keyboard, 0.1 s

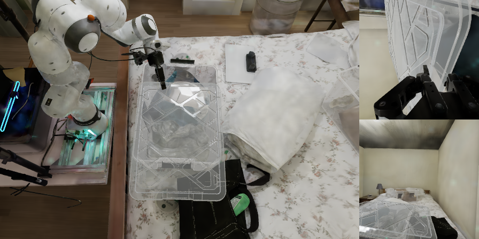R -82 928 639, 26 46 -85, -14 89 44, 24. Camera 1196, 0 89 45, 100 0 0

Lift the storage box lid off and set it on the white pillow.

> r12 k2 l1 x24
